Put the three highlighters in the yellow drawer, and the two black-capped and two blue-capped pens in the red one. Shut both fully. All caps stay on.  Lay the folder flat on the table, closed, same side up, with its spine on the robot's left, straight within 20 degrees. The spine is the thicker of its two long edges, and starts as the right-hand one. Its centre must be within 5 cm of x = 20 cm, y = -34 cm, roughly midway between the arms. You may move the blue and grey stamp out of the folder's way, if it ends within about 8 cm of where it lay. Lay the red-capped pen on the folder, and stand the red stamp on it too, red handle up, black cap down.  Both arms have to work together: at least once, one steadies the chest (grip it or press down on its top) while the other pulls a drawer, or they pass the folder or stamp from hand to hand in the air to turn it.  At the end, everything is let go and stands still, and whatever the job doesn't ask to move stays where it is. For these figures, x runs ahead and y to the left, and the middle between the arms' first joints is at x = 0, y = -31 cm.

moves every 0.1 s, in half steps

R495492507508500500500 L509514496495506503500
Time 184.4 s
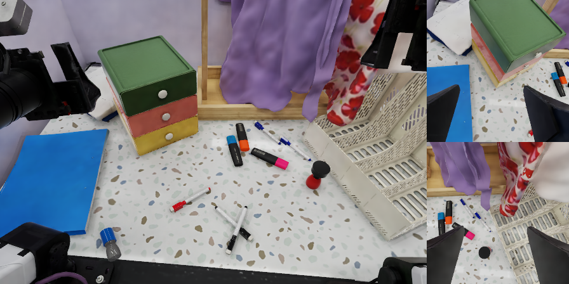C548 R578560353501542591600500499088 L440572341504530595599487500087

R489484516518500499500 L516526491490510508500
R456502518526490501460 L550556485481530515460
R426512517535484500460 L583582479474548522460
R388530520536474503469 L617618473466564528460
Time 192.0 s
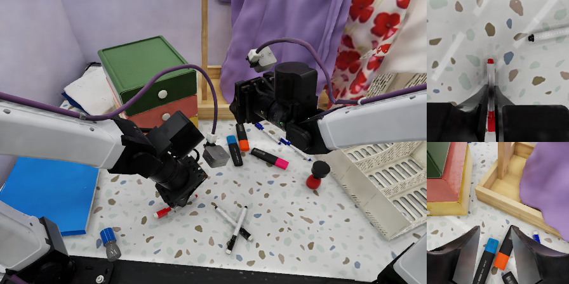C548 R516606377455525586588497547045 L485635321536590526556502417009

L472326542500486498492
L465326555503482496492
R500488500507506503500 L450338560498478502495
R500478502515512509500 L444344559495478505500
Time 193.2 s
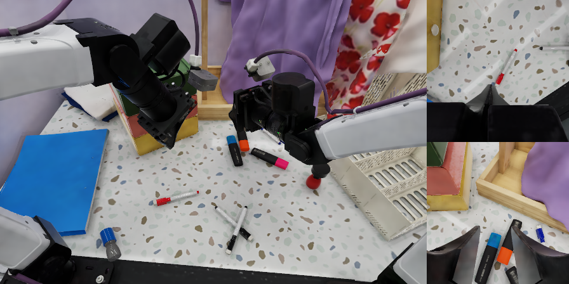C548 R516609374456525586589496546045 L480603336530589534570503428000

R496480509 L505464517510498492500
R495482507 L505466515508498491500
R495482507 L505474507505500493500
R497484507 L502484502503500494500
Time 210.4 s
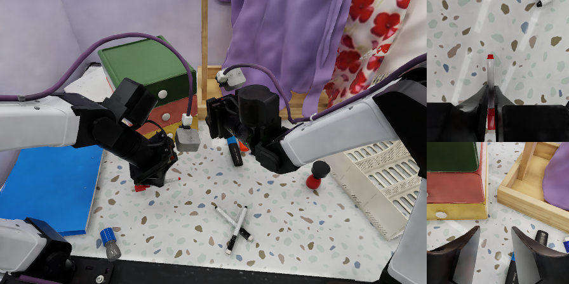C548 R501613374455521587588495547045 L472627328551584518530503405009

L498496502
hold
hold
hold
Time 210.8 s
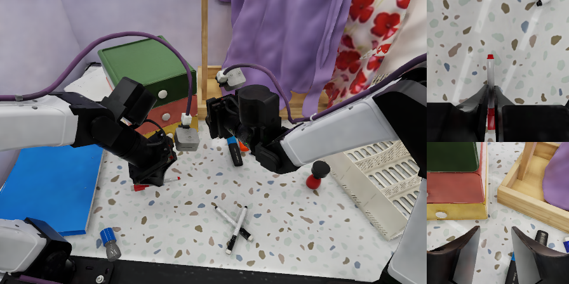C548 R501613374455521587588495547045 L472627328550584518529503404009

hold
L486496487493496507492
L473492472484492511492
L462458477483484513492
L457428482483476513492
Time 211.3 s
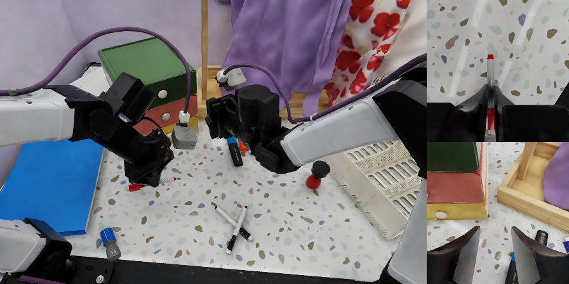C548 R501613374455521587588495547045 L469623326547587516532500405009

R502490498505504507500 L456384506490466510492
R503480494510510512500 L458360519493460507492
R486506467510510510500 L452358528490452508492
R469536439506508509500 L450368529488448510492
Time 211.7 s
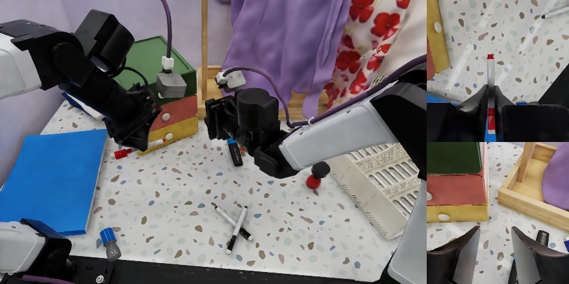C548 R501612373457518588589496545045 L467601333545585526546503411009

R427572433501500504500 L449378545484442509492
R397600444498498500500 L451386566484436509492
R387592483498498500500 L455402597487430506492
R385560517 L462414617491430504492
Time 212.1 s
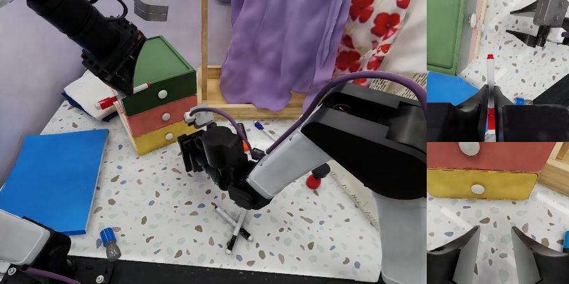C548 R486628360453522585586493550045 L462577346536585539569504427009

R410510546508504512500 L468448618491434502492
R435490555508506514500 L474472615494440501492
R470494543504506509500 L481500602494446499492
R488502532501506506500 L486512599496452499492
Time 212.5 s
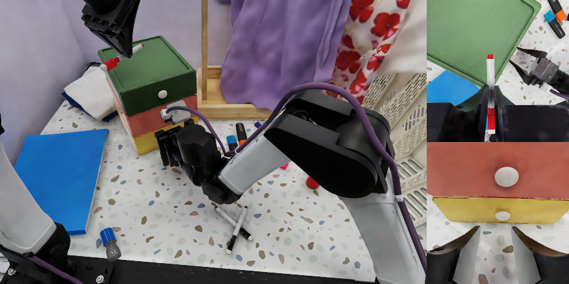C548 R471629365451516585586496551045 L459568367524584549586504450009

R502510523500506502500 L491524600500456498492
R507512520498506502500 L495530603503460496492
R509512518 L499544591502468498492
R509512516 L502548586505474497492
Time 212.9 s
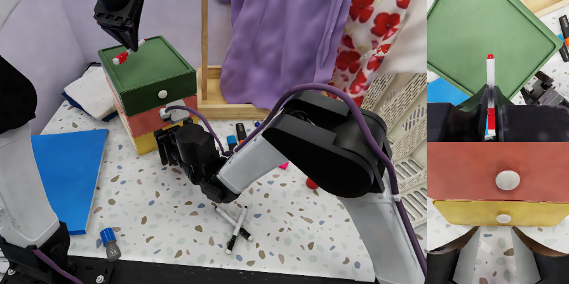C548 R470628366451515586586496550045 L459571380516585551594503465009

R509512516 L501548559504480499492
R509512516 L499546538502486500492
R508510514 L498542522500490500492
R504506509 L497532514500492500492
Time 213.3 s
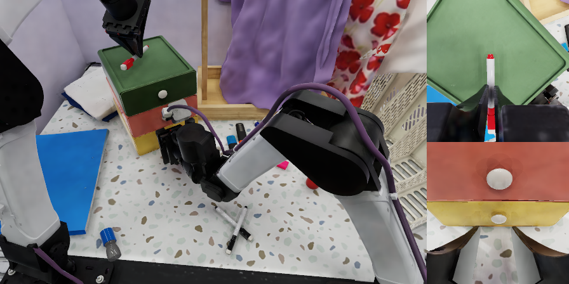C548 R471630367452516586587497549045 L460578385514585550595502469009

L497518514502492500492
L498508512504492501492
L498504512504494499492
L498504512504494499492
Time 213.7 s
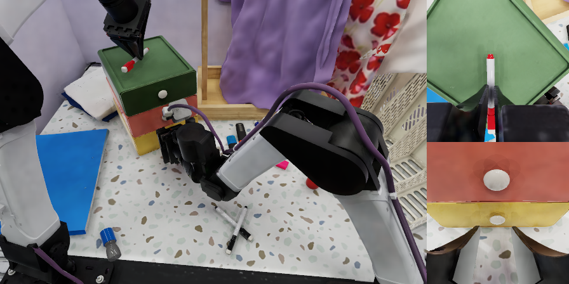C548 R471630368453516587588497548045 L459580385514586550595502470009

L500504510504494499492
L498504510504494501492
L499504508502494500492
L499500504
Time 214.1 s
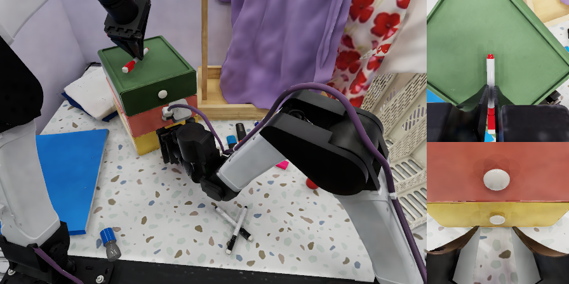C548 R471630368453516587588497548045 L459580386513585551596503472009

hold
hold
hold
hold
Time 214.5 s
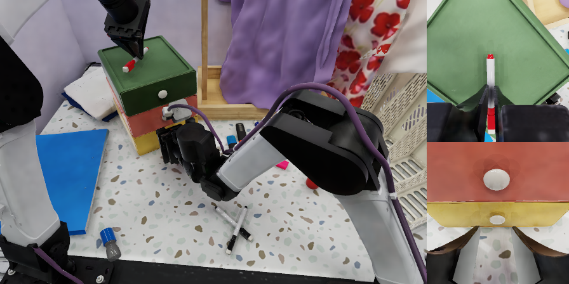C548 R471630368453516587588497548045 L459580387512585552596503473009

hold
R500500500 L502500500502502500492
R500502502 L501500504
R497502504 L501504504
R497502507 L501502506
R494502511 L501508504
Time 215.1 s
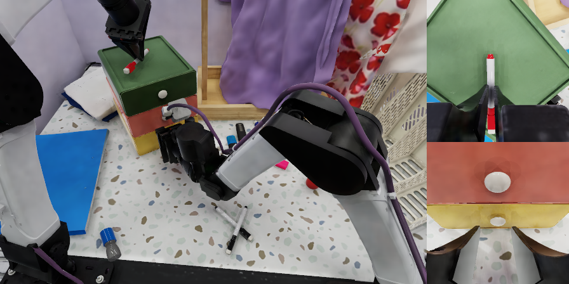C548 R471630368453516587588497548045 L459581387512585551596503473009

R493504515 L502512502
R495504517 L500512500
R497504518 L500506500
R499504514 L498508498
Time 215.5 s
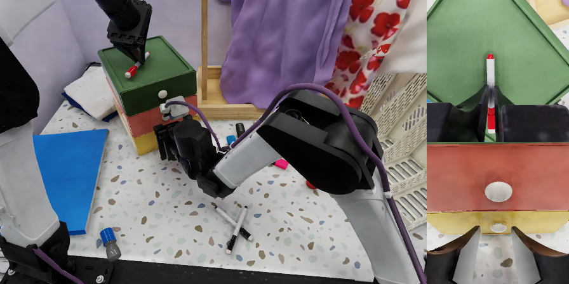C548 R470629371453515587588498547045 L459584387512584552596503473009

R500504510 L499514496
R501506504 L499516496
R499506504 L499518494
R499504504 L499516494494502501492
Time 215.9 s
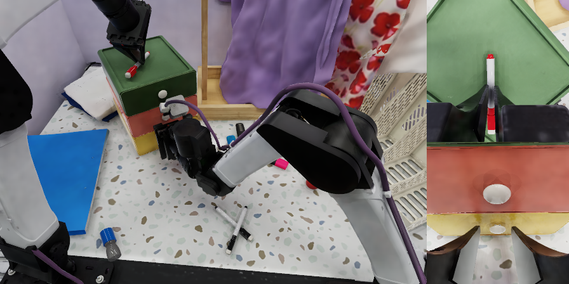C548 R470629371454516587588497547045 L459584387513583554596503473009

R499504504 L499516494493502503492
R501502504 L499518494491502502492
R501500504 L499516494491502502492
L497516495491500502492
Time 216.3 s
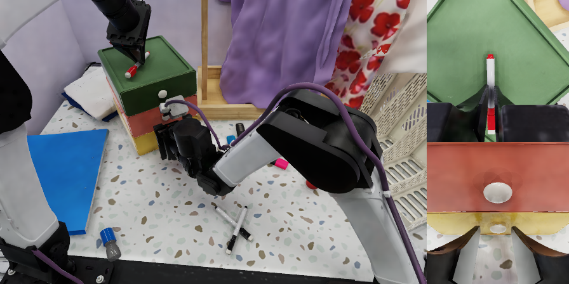C548 R469630371453516586587497548045 L459584387513583555596503473009

L499516494493500503492
L499516494493500503492
L499516494493500503492
L497516495493500503492
L497516495493500503492
L497514495494500501492
L497514495494500501492
R502498500502500500460 L499514494494500501492
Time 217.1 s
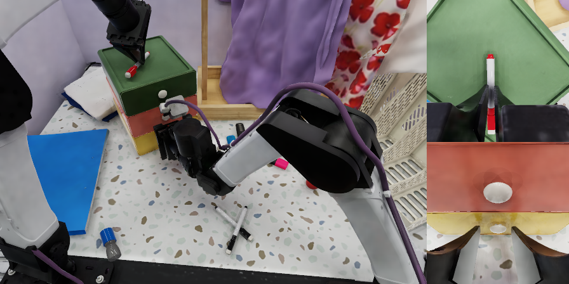C548 R469630371452516586587498549045 L459584387513583555596503473009

R504498499502500500460 L501514494494502501492
R505498497502500500469 L501514494493502503492
R504496491502500500480 L499514494493500503492
R503496493502500500480 L499514494493500503492
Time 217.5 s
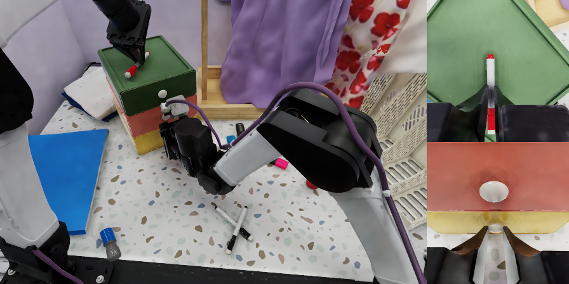C548 R470630372453517587588497548022 L459584387512583554596503474009

R503496493502500500480 L497514493
R503498493 L499514494
R503496493 L499514494
R504498491 L499514494
R503498493 L497514495
R506490489504502503490 L497514495
R509486485505502505490 L497514495
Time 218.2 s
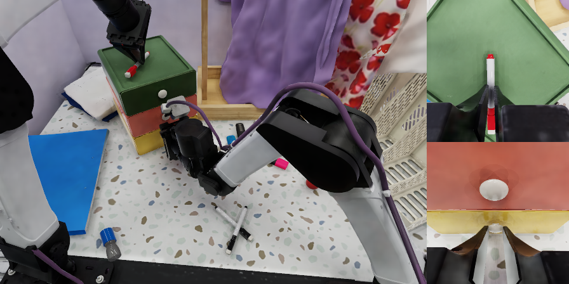C548 R470630371453516587587497548022 L459584387512583554596503474009

R520484469505504505490 L499514494
R529484455503504505490 L499514494
R540486438499506504490 L499514494
R545486431498506502490 L497514493
